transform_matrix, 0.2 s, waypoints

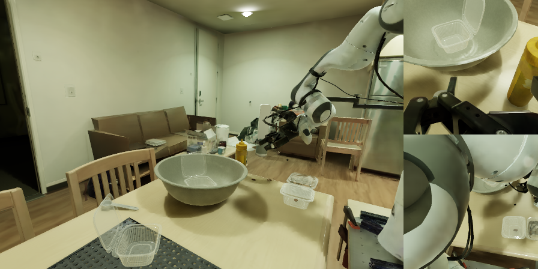R 499 -170 197, 70 49 -52, 56 -83 -4, 88. Camera 229 747 463, 54 -81 -23, -83 -56 2
matrix: 0.447 0.558 0.699 0.499 0.264 -0.829 0.492 -0.170 0.855 -0.035 -0.518 0.197; gripper: 0.088

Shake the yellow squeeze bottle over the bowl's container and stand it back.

matrix: 0.400 0.363 0.841 0.521 0.161 -0.932 0.325 -0.228 0.902 0.005 -0.431 0.153
